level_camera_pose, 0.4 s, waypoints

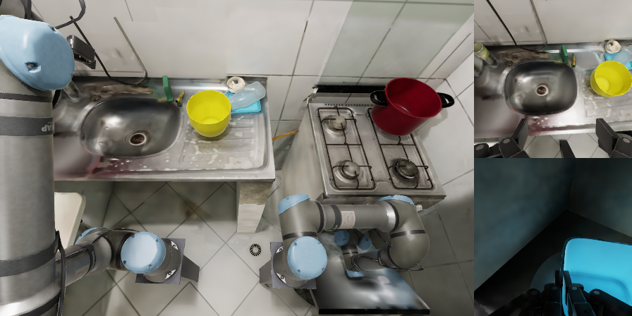R 589 1495 439, -36 61 71, 84 -12 53, 6. L -371 389 465, 2 90 44, 100 -1 -4, 88. Camera 1642, 2 87 49, 100 -2 0
R647874360464561571584488553006 L407597366502590544600499496088

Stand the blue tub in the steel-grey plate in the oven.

R647876360464561571584488553036
